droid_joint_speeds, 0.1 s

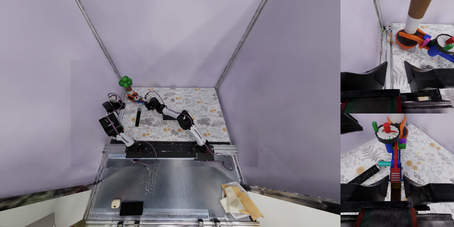R joints 51 143 117 3 -2 1, 426 237 103, 55 75 -37, 80 -60 -2, 46. L joints 36 101 54 24 36 10, 431 508 121, 95 -4 -31, -1 -100 8, 53. Camera -175 -4 972, 50 0 -87, 1 -100 0

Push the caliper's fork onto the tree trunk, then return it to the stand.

[0.02, -0.29, -0.57, 0.19, 0.03, 0.00, 1.00, 0.00, 0.00, 0.00, 0.00, 0.00, 0.00, 0.40]
